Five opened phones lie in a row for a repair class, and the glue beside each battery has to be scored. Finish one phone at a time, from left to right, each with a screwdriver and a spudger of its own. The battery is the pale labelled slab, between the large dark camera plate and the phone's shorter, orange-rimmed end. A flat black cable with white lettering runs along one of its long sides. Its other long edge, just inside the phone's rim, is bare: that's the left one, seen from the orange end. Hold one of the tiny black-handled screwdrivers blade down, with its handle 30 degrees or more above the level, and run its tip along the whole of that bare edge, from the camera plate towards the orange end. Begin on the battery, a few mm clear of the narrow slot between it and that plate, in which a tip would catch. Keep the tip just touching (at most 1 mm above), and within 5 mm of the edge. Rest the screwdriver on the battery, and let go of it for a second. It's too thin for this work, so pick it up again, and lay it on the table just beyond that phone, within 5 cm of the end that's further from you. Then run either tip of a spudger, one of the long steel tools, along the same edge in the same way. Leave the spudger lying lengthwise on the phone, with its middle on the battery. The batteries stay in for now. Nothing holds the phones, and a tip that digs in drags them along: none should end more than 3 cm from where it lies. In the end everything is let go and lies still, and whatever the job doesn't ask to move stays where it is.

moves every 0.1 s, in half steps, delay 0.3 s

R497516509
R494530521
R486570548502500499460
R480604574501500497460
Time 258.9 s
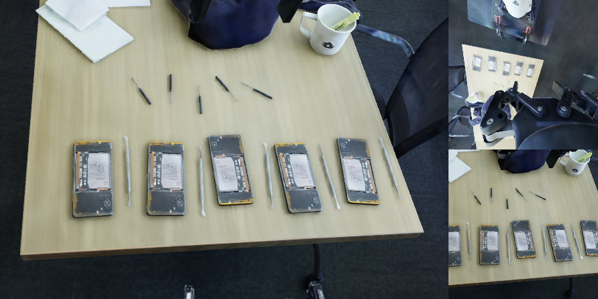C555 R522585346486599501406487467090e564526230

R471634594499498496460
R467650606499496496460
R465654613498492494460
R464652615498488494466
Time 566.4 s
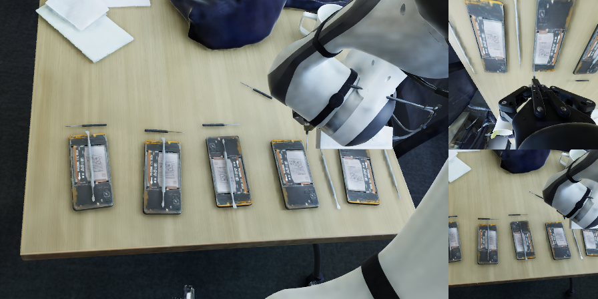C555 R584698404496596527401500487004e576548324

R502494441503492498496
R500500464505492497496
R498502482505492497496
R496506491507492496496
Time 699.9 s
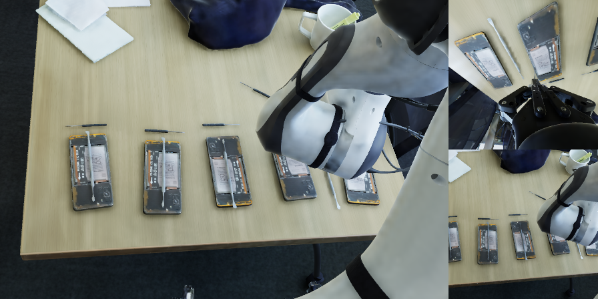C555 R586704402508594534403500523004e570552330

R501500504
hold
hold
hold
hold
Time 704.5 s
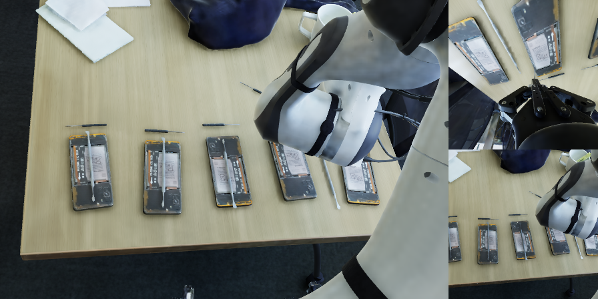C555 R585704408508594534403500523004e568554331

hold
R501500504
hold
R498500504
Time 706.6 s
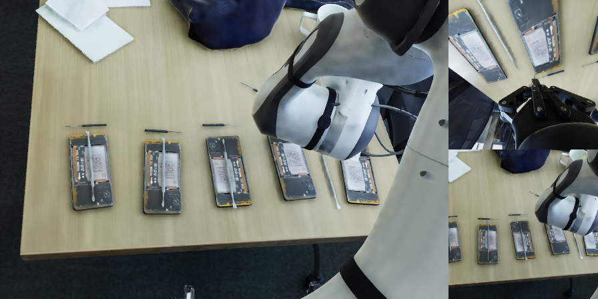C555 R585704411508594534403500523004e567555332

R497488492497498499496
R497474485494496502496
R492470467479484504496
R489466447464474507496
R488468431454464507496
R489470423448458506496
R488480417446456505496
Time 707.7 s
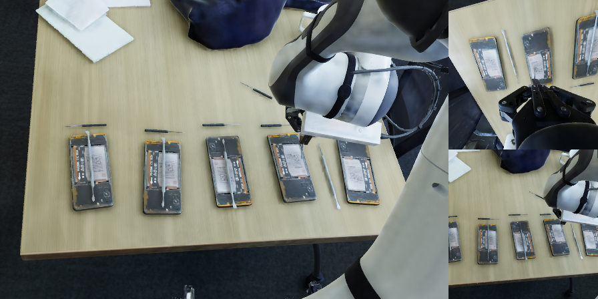C555 R582703397500600500400500503004e568548327

R496530447479478497496
R503526469491486497496
R509518482494490499496
R512508489497492499496
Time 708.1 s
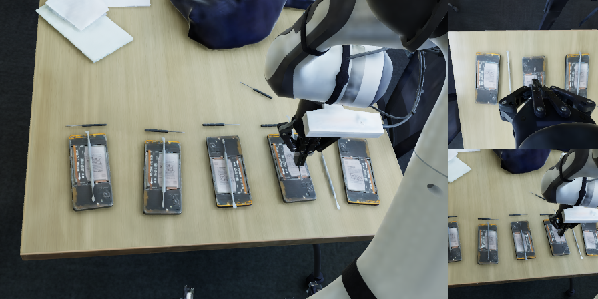C555 R578704385503597477401499487004e566548327

R509502496499492498496
R509502499500492500496
R507502500500492500496
R507504500500492500496
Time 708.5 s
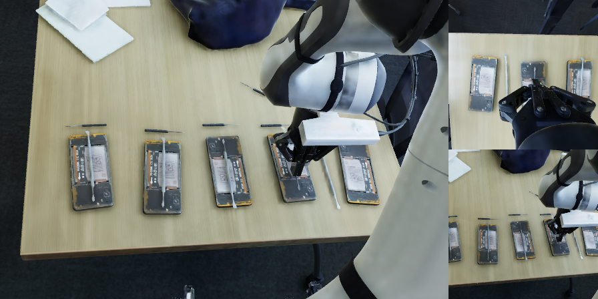C555 R578707382503596474401499485004e565550329

R507504500500492500496
R507504500500492500496
R507506500500492500496
R507506500502494499496
R507506500
R506506501
R507506503
R505504504
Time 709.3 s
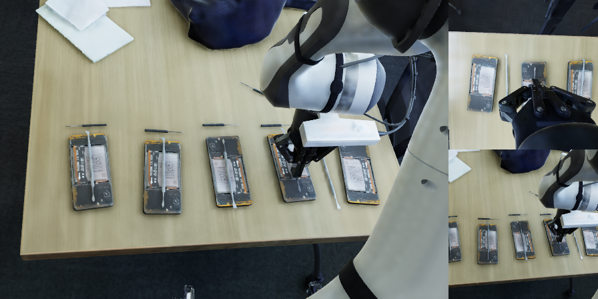C555 R578708382504596473401499483004e565551329

R505504504
R505504504
R504504502
R502504503
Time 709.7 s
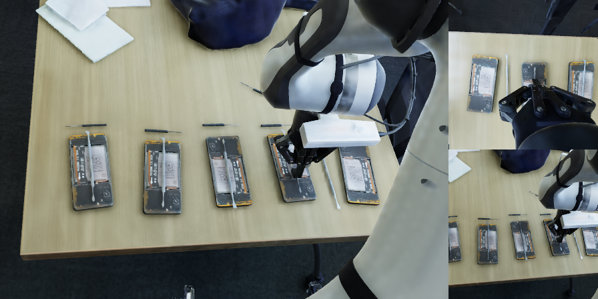C555 R579708381504596473402499483004e565551329

hold
hold
hold
R501500497498500501514
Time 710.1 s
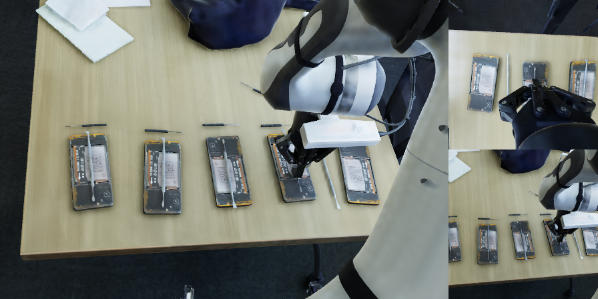C555 R579709382505596474402500482004e565551329

R501500497498500501514
R498500497498500501513
hold
R497498499
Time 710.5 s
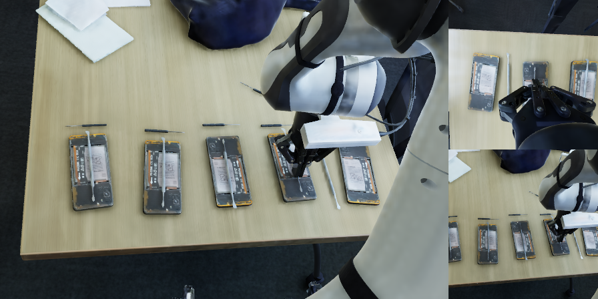C555 R580709382505597474402500482010e565551329

R496496501
R496496501
R496496501
R497496499
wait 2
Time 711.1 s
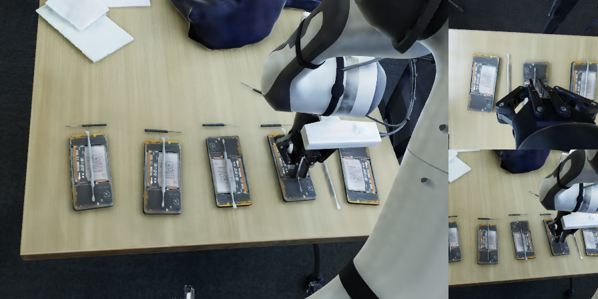C555 R580709382505597474402500481018e566551329

hold
hold
hold
hold
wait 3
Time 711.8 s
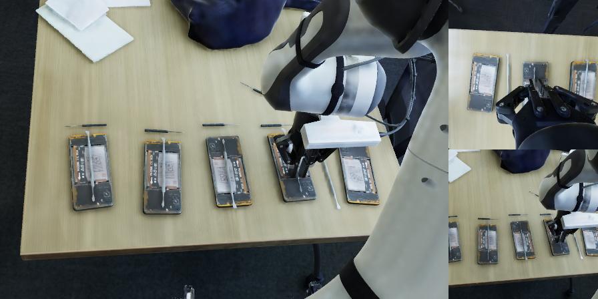C555 R579709382504596474402500481018e566551329

R498486501
R498472504503500501500
R496464515516500502540
R494460521528500506540
R491470523539500508540
R489482517544500509540
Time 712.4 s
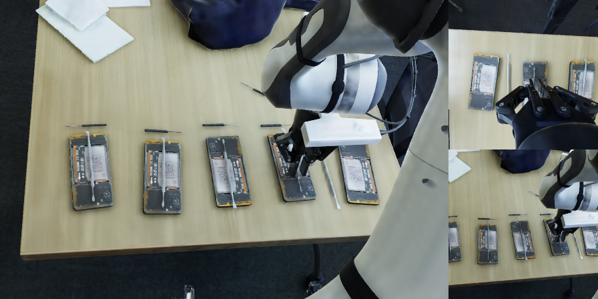C555 R579707383504597474402500481020e566550329

R492492506533500507540
R492502498522500504533
R491508501515500504523
R490512507512502504513
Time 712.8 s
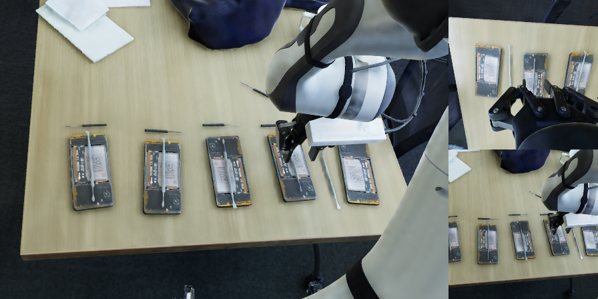C555 R579704388502600490402500481056e568546325

R493512507511502502500
R496512505508502502500
R497514502507500500500
R497514502506500501500
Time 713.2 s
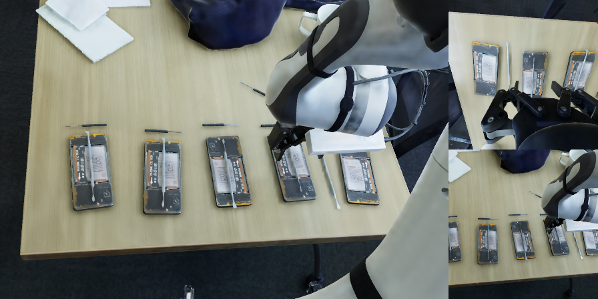C555 R578704388500600496402500481084e569546324

R497516502506500501500
R497516502506500501500
R497518502506500501500
R497518502506502501500
R498518504506502501500
R498518504506502501500
R498518504507502500500
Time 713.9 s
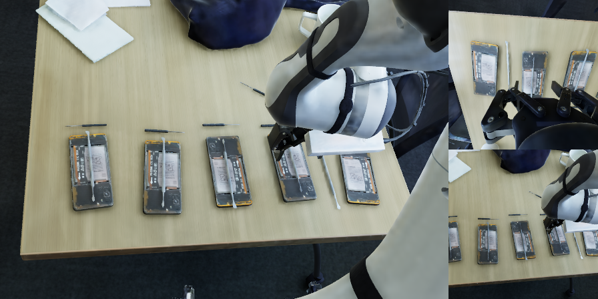C555 R578704388500600497402500481084e569546324

R499516506507502500500
R499516506506502501500
R498514504506502501500
R498514504506502501500
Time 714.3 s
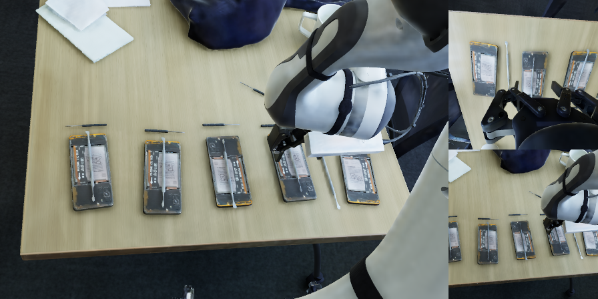C555 R578705388500600497402500481084e569546325

R499512503
R498510501
R500504500
hold
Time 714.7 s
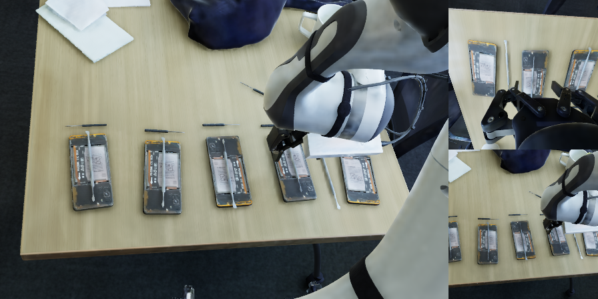C555 R578706388500600498402500482084e569547325

hold
hold
hold
hold
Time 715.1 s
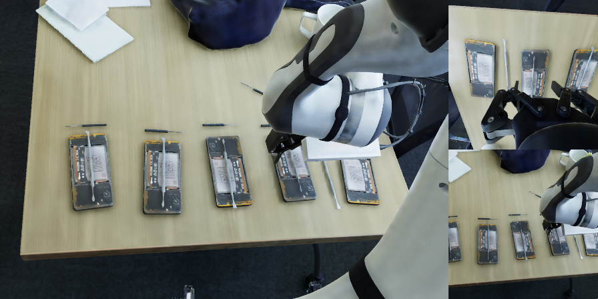C555 R577707388499600499402499482084e569548326

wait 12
R498506494
R499512491
R500516493
R501520497
R501520502
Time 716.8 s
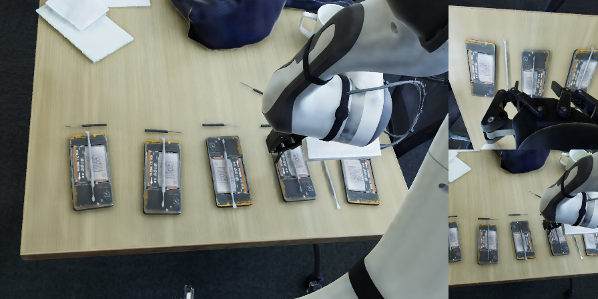C555 R577707388500600499402500481084e569547326

R501522504
R499524506
R500524507
R500522507
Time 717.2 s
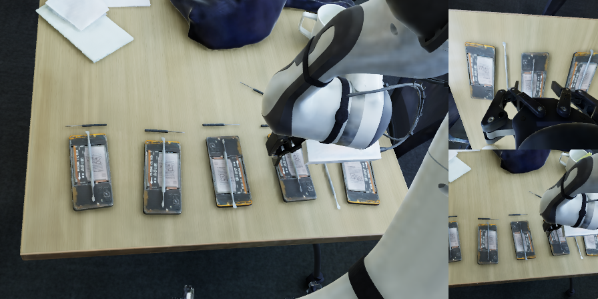C555 R578707387500600499402499482084e569548326

R500522507
R499520510
R499520510
R499520510
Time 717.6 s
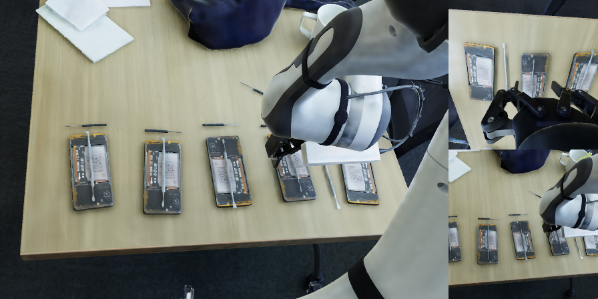C555 R577708386500600498402499481084e569548326

R501516509
R501512509
R503508508
R503504508
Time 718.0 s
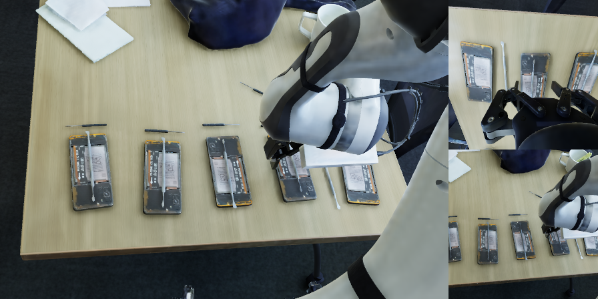C555 R577710386500600499402499481084e569549327

R502504506
R502504506
R500504507
R500504507
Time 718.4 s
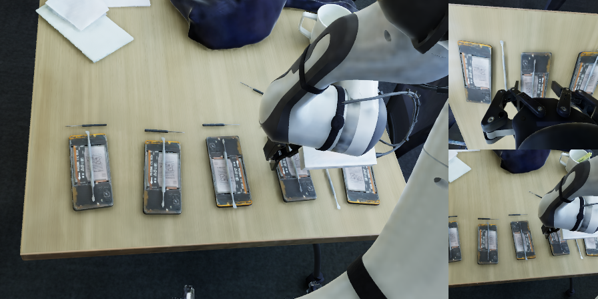C555 R577712387500600499402499482084e570550328

R502504506
R501504504
R501506504
R501506504
R501504504
R499504503
R501504502
R501502502500502500484
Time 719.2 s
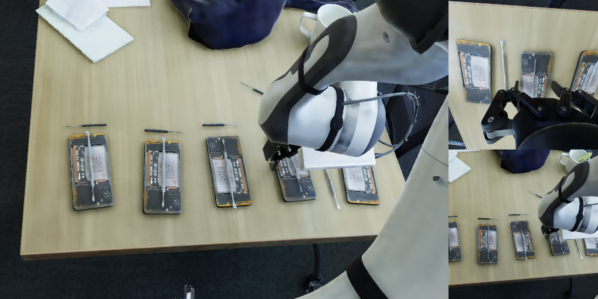C555 R577712387500600499402499482084e570551329

R501502502500502500484
R501500502500502500487
hold
hold
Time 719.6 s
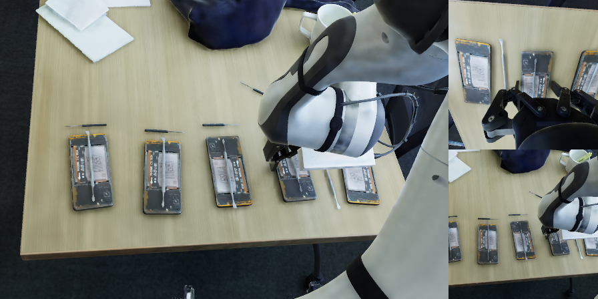C555 R577713387500600499402499482076e570552329

hold
hold
hold
hold
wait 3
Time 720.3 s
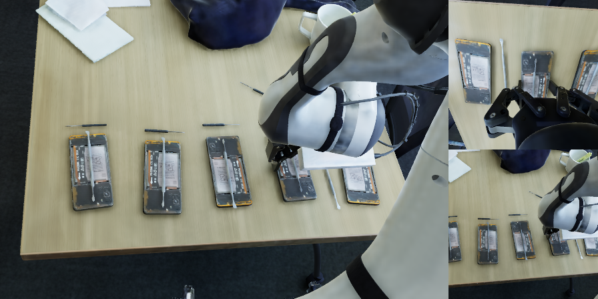C555 R578713388500600499402500482071e570552329

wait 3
R499498498
hold
R499496498
R499496498
R499494498
R499494498
R499492498
R501492497
R499492496
R499494496
R501494494
R501494494
R501494494
R502494492
R502494492
R502494492
R503494491
R502494489
R502494489
R502494492
R501496494
R502496499
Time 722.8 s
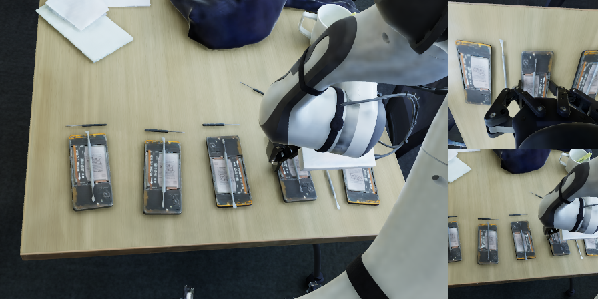C555 R578713387500600499402499483071e570552329

R501496502
R502496503
R501496504
R502498503
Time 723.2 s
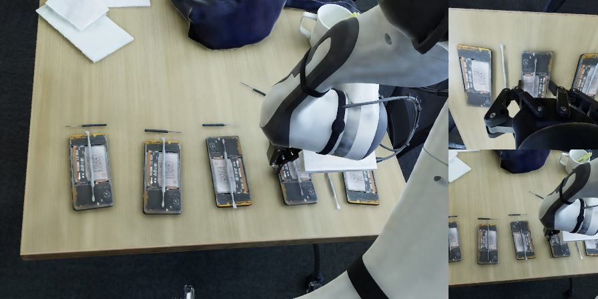C555 R578713385499600498401499483071e570551329

hold
hold
R502500499
R502500496
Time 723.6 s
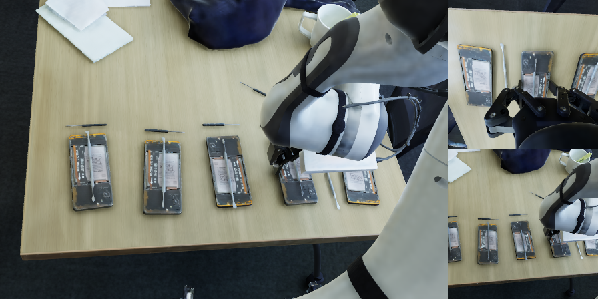C555 R578712386500600499401499483071e570551328

R502502496
hold
hold
R501500497
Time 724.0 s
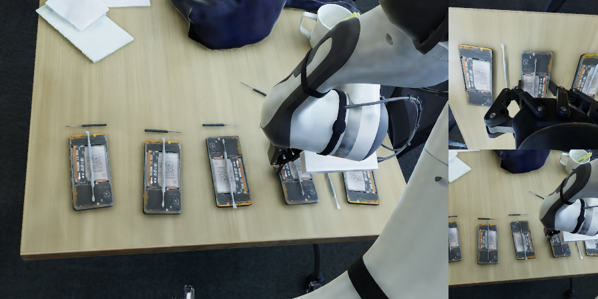C555 R578712385500600499402499483071e570551328

hold
R501500497500500500511
R502500499500500500511
R502500499500500500511
hold
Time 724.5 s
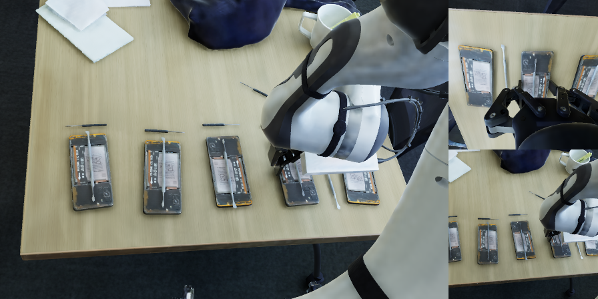C555 R579713385500600499402499482071e570551328

R499504498
R499504498
R499504498
hold
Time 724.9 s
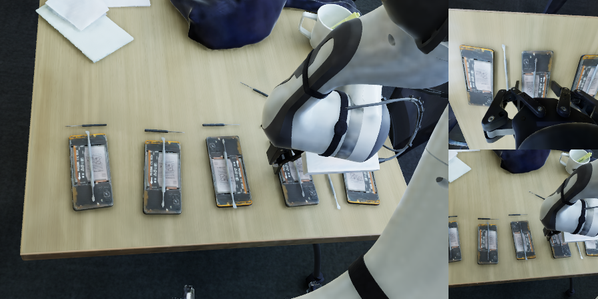C555 R579712385500600500402500482082e570550328

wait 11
R498492501
R499482503
R499462503
R499442503
R497432509500500500460
R492428513497500499460
R478434546497476499460
R465440581496452501460
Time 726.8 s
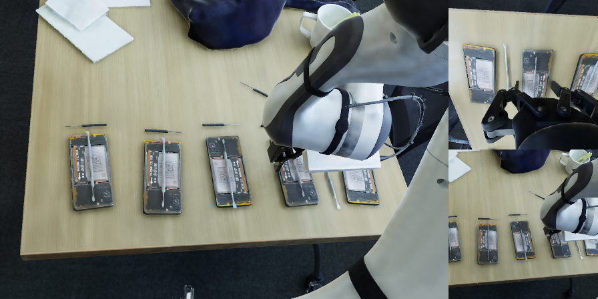C555 R579710386500600501402500482081e570549327

R457454615496426501462
R455468638496410501473
R460488649496402501483
R462510655496398501494
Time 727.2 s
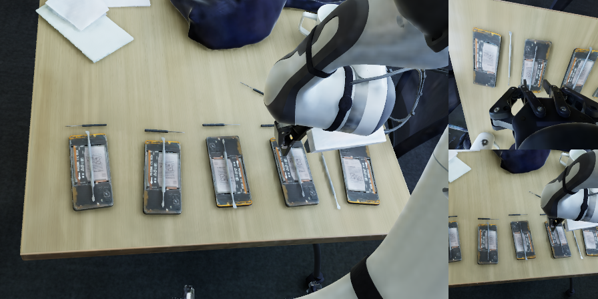C555 R576702394500600501405501468042e569546325

R463534657497408502500
R461548658497420502500
R471558625497448502500
R478560594497472502500
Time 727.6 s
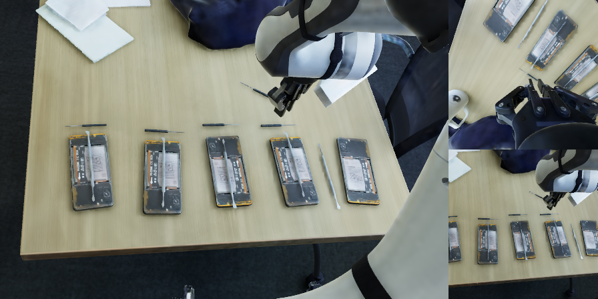C555 R569697414501600501433502426020e570552329

R487546557497488502500
R492528534496494501500
R493512522
R491500516
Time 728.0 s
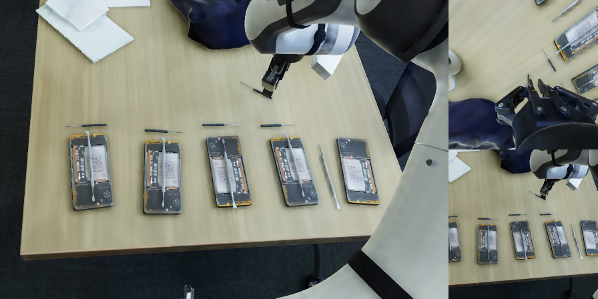C555 R566704430500600501455501411020e571565337

R491498511
R488498508
R490500507
R490500507
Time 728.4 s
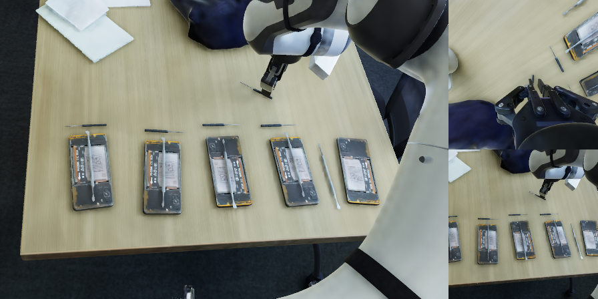C555 R566707433500600501456501410020e572570339

R492500506
R492502506
R491500504
R492500506
R493500504
R493498504
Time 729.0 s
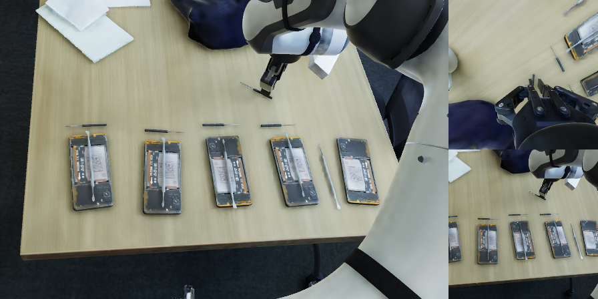C555 R565707433500600500457500410020e571570339

R495498503
R495498503
R495500503
hold
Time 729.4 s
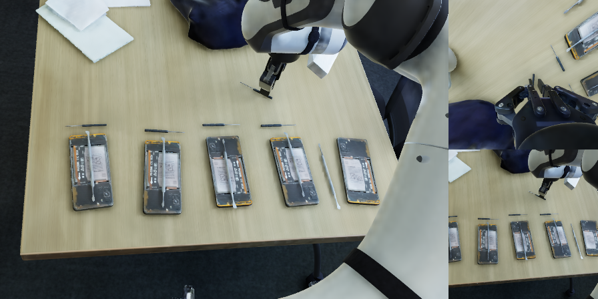C555 R565707433500600500457500410020e571571339

hold
hold
hold
hold
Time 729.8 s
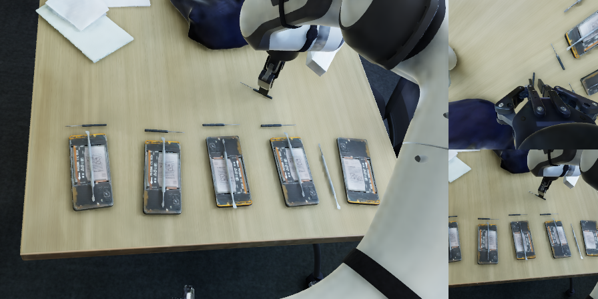C555 R564707434500600499457499410020e571571339

hold
R501504497
R499510498
R499512498
R500516500500502500500
R500518500
R499516503
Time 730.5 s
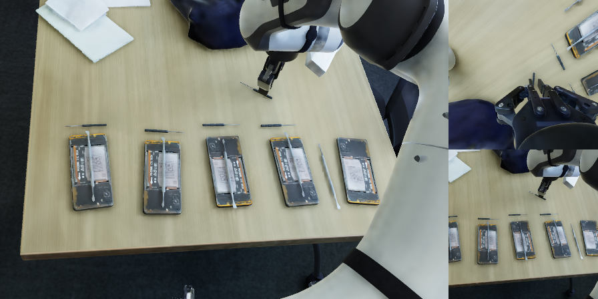C555 R564708434500600499457499410020e571572340

R501512504
R501508504
R501506504
R501504504
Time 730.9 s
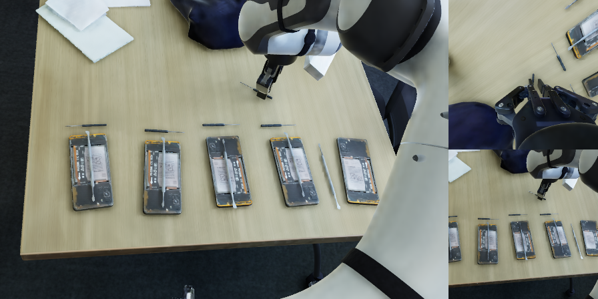C555 R564710433500600498457498410020e571573340

R501504504
R502506506
R501506504
R502506503
R502506503
R503506505
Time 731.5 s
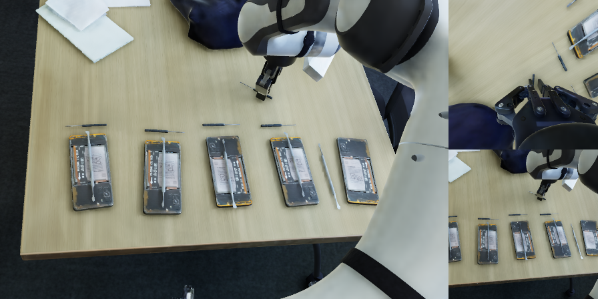C555 R564711433500600498457498410020e571574340

R503506505
R503506505
R503508505
R503508505
R502510503
R502510503
R502512503
R502512503
R500500500500500500500
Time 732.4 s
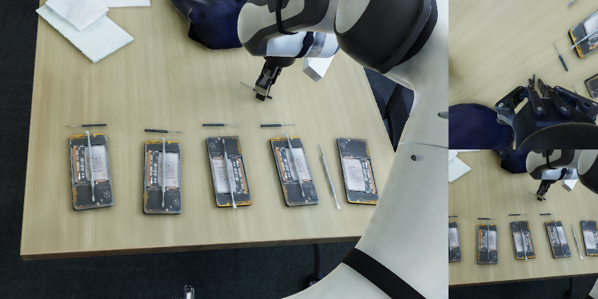C555 R564712433499600498457498410020e571575341

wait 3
R500500500500500500479
R500500500500500500479
R500500500500500500483
R500500500500500500494
hold
hold
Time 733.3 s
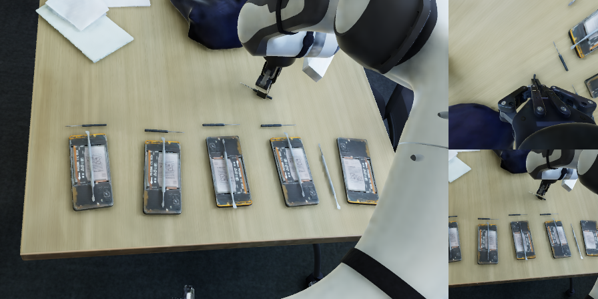C555 R564712433499600498457498410006e571575341

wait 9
R507484496
R512468492
R538442474494520487496
R563418453485540474496
R576412437473564463496
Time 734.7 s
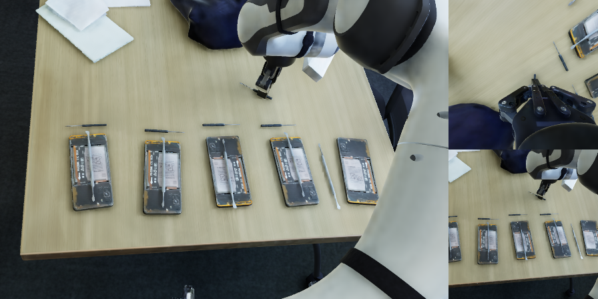C555 R564711433499600498457498410004e570574340

R574412427464578457496
R570424425457588457496
R573438430452592457496
R578454433448592462496
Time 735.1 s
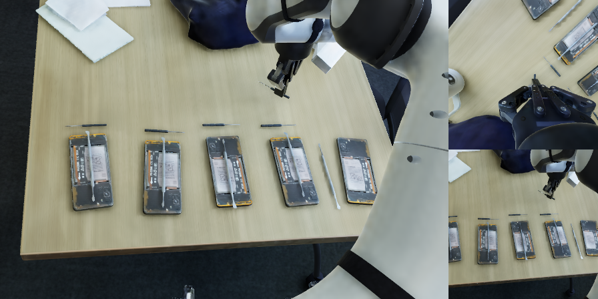C555 R573703429510599488440496420004e568570340

R581472441448590470496
R563498465464566478496
R564512467466568484496
R545518477476552489496
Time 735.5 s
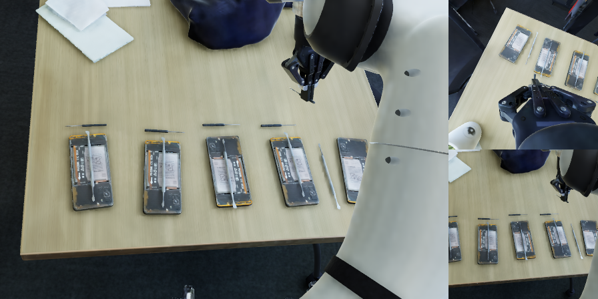C555 R583691416516588456411495455004e563572341

R558512464473568492496
R579520438479568494496
R599528410485570496496e588504480
R589532407492552498496
